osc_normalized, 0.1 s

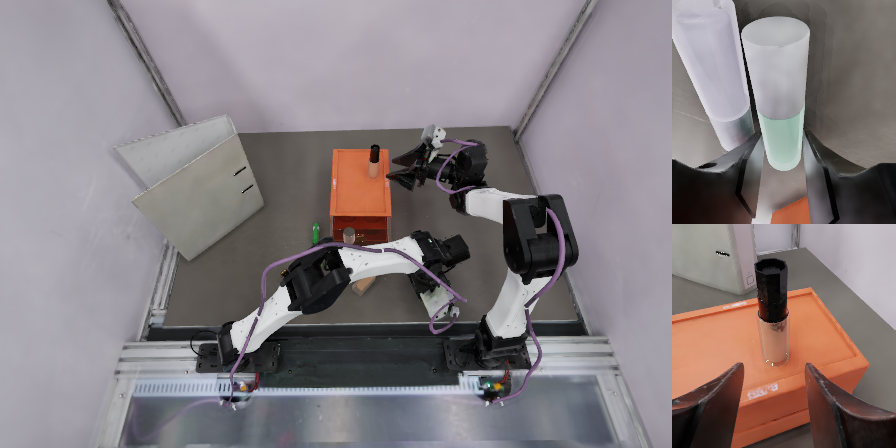R 441 -100 202, 36 93 0, 93 -36 -1, 48. L 214 -176 21, 7 -21 -98, -31 93 -22, 30. Camera -155 30 924, 51 3 -86, -1 -100 -4

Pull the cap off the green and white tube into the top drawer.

[0.000, 0.000, 0.000, 0.000, 0.000, 0.000, -0.17, -0.009, 0.023, 0.081, -0.010, -0.009, 0.025, 1.00]
